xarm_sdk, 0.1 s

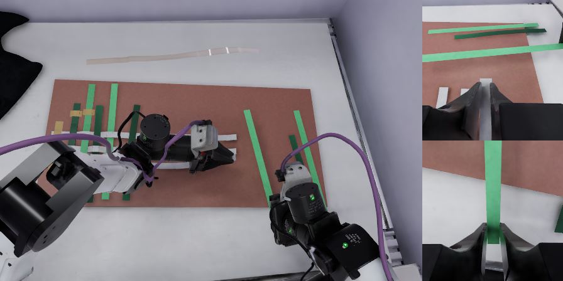R 156 -240 60, 48 12 -87, 18 -98 -3, 15. L 305 -137 79, -2 -100 -9, -100 2 2, 14. Camera 18 -1 847, 39 -12 -91, -4 -99 11
right.set_servo_cartesian([156.3, -240.1, 59.5, -178.0, -29.3, 9.4])
right.set_gripper_position(133)
left.set_servo_cartesian([305.3, -136.9, 79.0, 169.4, -85.0, -80.6])
left.set_gripper_position(125)

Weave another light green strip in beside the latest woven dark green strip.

right.set_servo_cartesian([127.3, -224.5, 52.4, -180.0, -27.4, 1.3])
right.set_gripper_position(71)
left.set_servo_cartesian([305.3, -136.9, 78.9, 169.8, -85.1, -81.0])
left.set_gripper_position(58)
